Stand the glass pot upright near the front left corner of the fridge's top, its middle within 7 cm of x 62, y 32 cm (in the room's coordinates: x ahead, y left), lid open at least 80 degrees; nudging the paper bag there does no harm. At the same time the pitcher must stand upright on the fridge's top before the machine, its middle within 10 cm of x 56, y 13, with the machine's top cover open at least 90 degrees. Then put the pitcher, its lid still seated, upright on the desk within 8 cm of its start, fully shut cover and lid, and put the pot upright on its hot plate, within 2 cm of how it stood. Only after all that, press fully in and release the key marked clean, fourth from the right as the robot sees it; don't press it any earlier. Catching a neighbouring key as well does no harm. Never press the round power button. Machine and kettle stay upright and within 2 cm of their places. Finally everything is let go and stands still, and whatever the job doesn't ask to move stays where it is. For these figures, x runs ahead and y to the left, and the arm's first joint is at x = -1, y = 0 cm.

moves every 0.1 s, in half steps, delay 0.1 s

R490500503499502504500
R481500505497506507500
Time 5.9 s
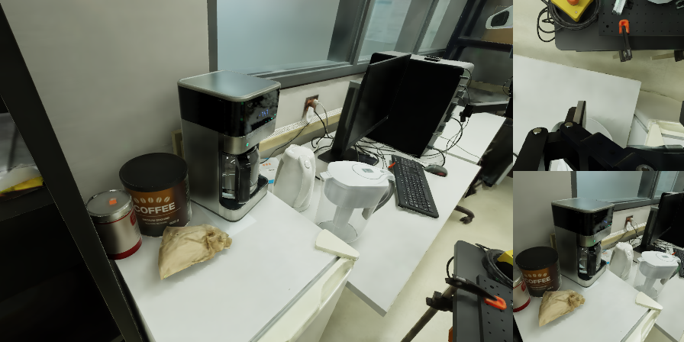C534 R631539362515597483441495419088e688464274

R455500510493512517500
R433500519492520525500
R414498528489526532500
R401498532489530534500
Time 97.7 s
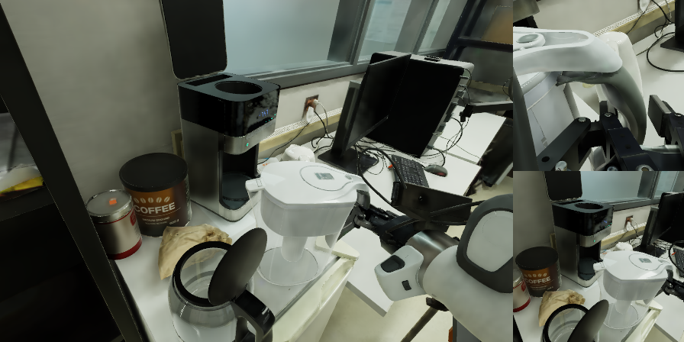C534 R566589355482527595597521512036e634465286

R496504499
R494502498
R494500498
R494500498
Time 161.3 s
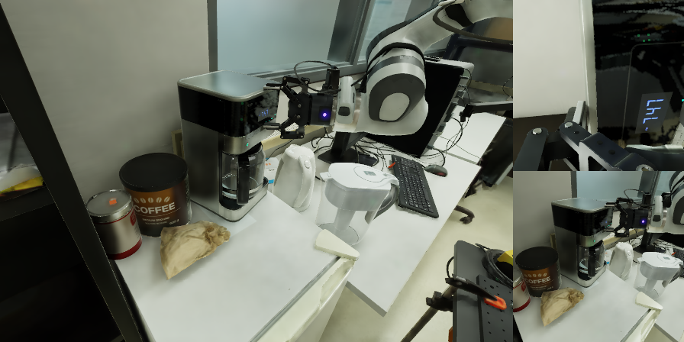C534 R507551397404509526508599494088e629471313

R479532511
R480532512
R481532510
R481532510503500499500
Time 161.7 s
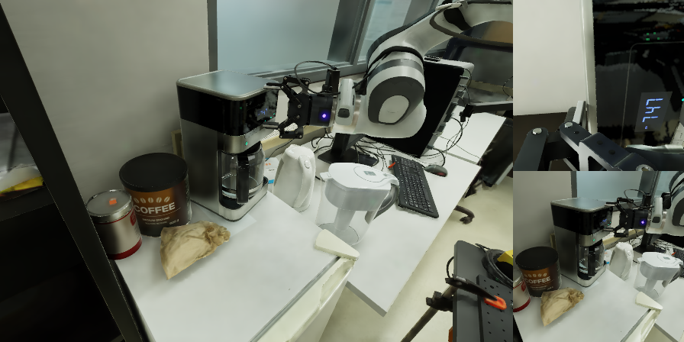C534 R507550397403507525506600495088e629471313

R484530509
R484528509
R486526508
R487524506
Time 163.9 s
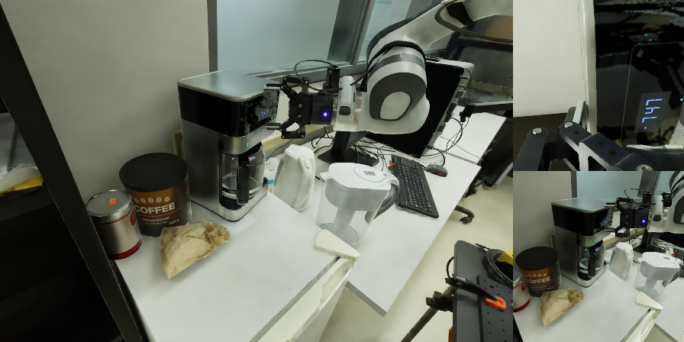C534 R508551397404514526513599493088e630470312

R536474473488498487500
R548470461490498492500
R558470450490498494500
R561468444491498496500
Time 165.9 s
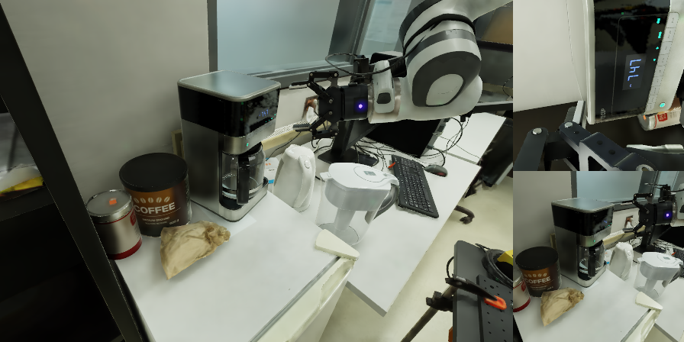C534 R522547387406525525522597487088e645463304

R507484488
R506492491
R501500496
R500506500
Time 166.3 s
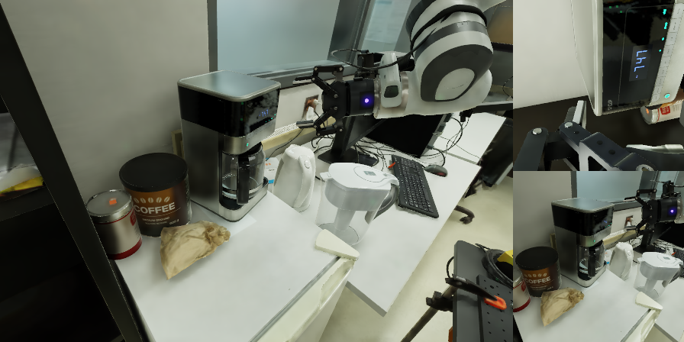C534 R524544385406525523522597486088e648462303

R497506503
R497504503
R496502505
R496502505
R496502505
R496502505
R496502505
R496502505
R496502505
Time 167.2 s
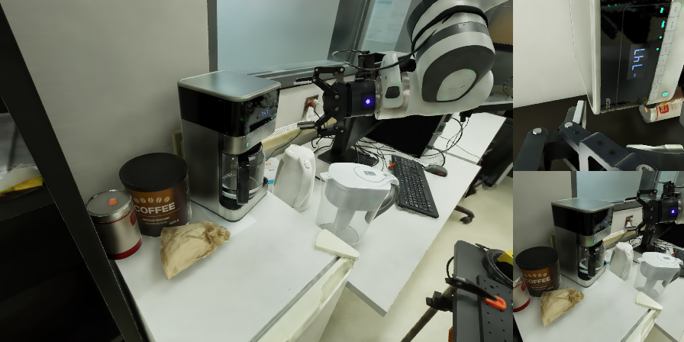C534 R524545385406525523522596486088e648462303

R496500505
R496498505
R497498503
hold
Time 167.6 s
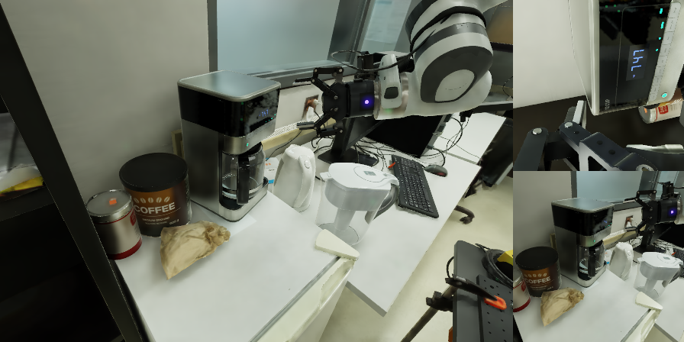C534 R524545385406525523522596486088e647462303

hold
hold
hold
hold
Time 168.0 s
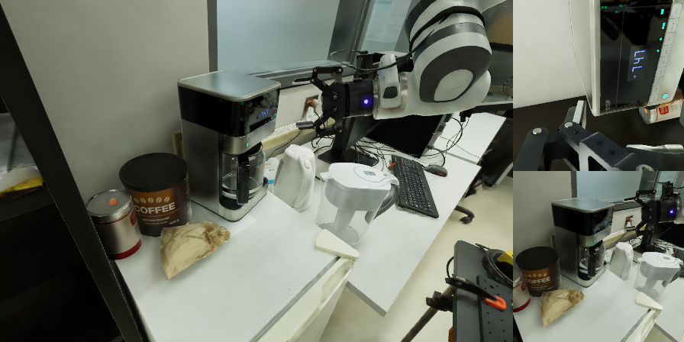C534 R523545385406525523522596486088e647462303

hold
hold
hold
hold
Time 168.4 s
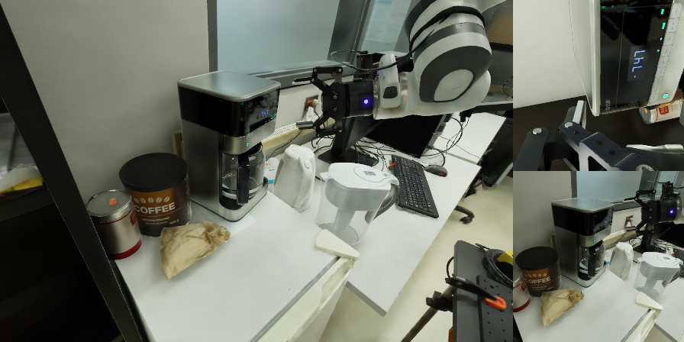C534 R523545385406525523522596486088e647462303

hold
hold
hold
hold
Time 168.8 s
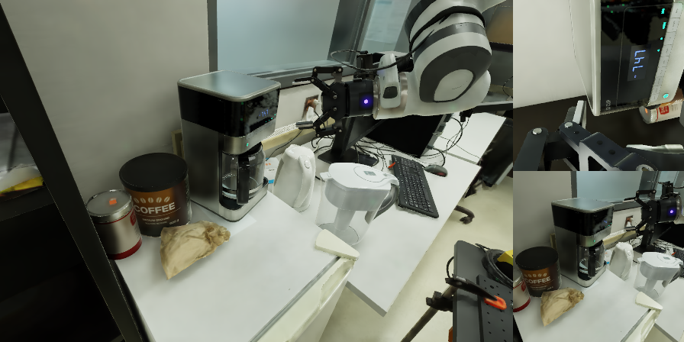C534 R523545385406525523522596486088e647462303

done
